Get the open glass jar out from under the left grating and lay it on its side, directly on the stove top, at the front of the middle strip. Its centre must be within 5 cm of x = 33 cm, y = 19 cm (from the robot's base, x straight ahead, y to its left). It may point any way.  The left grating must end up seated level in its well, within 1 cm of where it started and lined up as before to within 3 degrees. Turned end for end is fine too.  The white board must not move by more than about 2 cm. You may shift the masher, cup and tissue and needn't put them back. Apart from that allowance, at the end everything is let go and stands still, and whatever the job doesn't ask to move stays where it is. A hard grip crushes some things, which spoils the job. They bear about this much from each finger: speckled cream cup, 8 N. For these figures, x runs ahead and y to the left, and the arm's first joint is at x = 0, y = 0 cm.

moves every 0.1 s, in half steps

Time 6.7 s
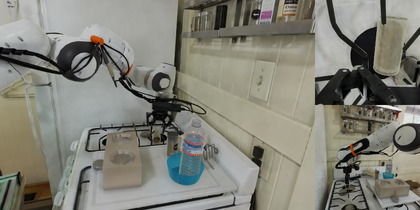C518 R505614475488599495402488487058e438512391

hold
R502500504
R502500504
R502504504
R502508502
R502512500502498500500
R502514500
R502512496504494502500
R502510494504492502500
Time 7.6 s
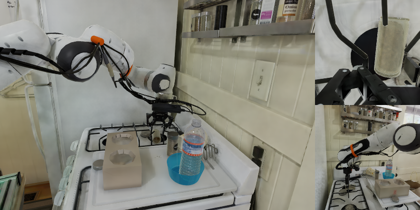C518 R505615475489599496402488487058e438512390

R504506492506486500500
R502502492506482500500
R500498492504480500500
R498496492504480500500
R498494494502484498500
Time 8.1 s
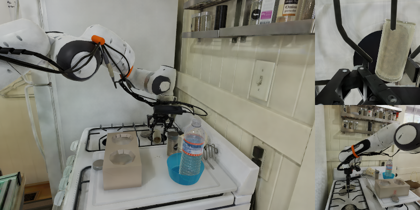C518 R506616475490599497402489481058e439511389

R498494494502486496500
R498496496502490492495
R500496496504492488495
R498496496504492486492
R498494492504494484495
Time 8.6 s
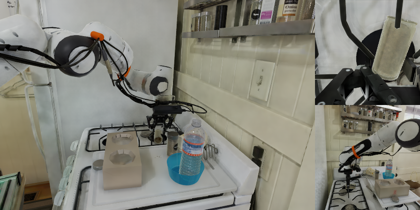C518 R507616475495600500403495477052e438508389

R498494490502496488500
R496494488500498492500
R498494486498500496460
R500494488496500498460
R502496488496500498460
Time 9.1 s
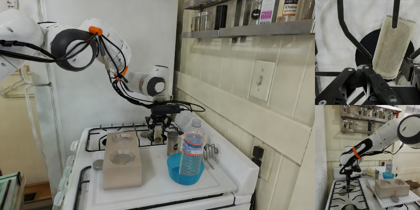C518 R507616475499600501403499476047e437505388

R502496490498500498460
R502496492498500498460
R500496496
R500496500
R500496502
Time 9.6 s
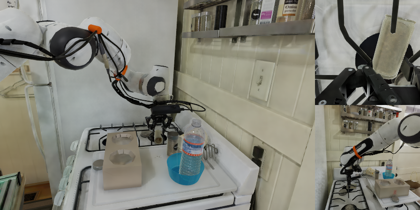C518 R507616474500600500403500476047e437504387

hold
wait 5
R500500502500498500490
R502498504500496500490
R504498510500490500490
R506498514500486500490
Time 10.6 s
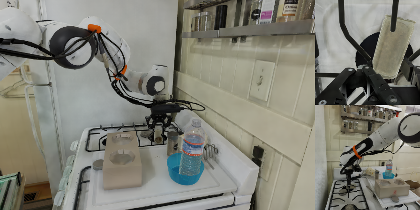C518 R507615474500600500403500475047e436504388

R508498518500480502490
R511498522500478502490
R513500524500478504490
R513502524500478504490
R512506520500482504490
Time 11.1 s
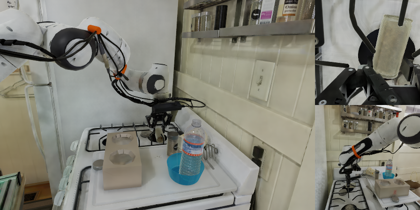C518 R508614476502600500406502466046e436505388

R508508516500488504490
R506510514500492504490
R504510512500492506490
R504508512500492506490
R506506512500494504490
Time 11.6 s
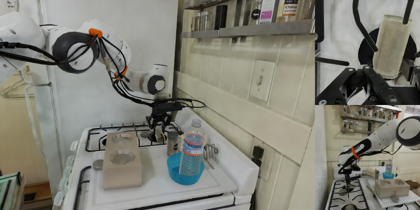C518 R507615477500600499408500462046e437507389

R510500512
R510498508
R508496504
R504496500
R500496500
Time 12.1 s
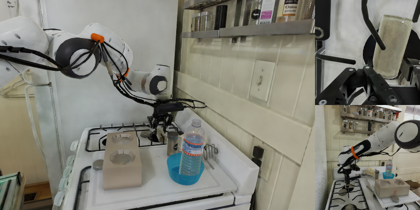C518 R509616478500600500408500461045e438510390

R496496498
R496496498
R496496498
R496498498
R498498496
R498498496
R498498496
R498498496
R498498496500502500514
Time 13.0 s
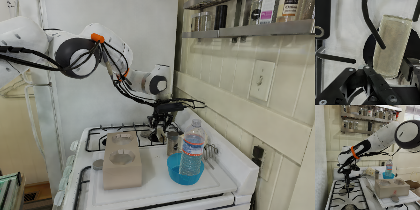C518 R509615478500600500408500461045e438510390

R498498496500502500509
R498498496500502500509
R496498496
R496500496
R498500496
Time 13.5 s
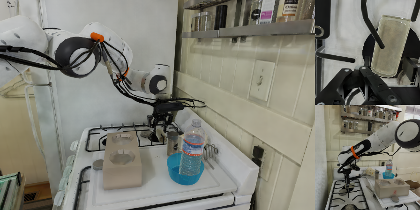C518 R509615478500600500408500461054e438509389

R498502498
hold
hold
hold
hold
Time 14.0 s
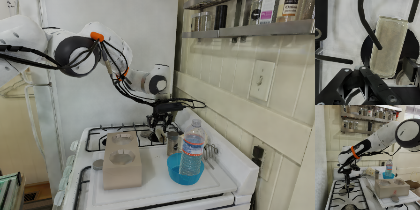C518 R508615478499600499408499462054e438509389

R504500500502506498500
R506502496502510498500
R506502490502516498500
R506502486502520500500
R502500486502518500500
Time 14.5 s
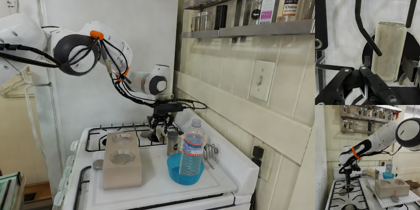C518 R509615476501600499405500469054e438508389

R500498488502518502500
R498498494502512502500
R496498500502506502500
R496500504
R496502504
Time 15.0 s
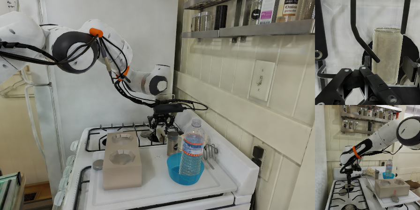C518 R510615474500600499403500475054e438506388

R496502506502502500460
R498500504502500500460
R498500504500500500460
R500500502500500500460
R500500502500500500460
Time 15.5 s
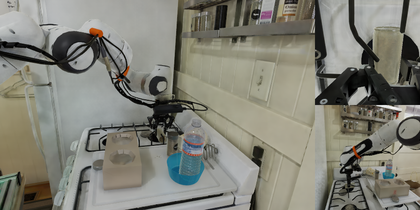C518 R509615474500600500403500475042e438506388

R500500502500500500460
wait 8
R500496504
R498494506
R496492510
R494490512
R492488510
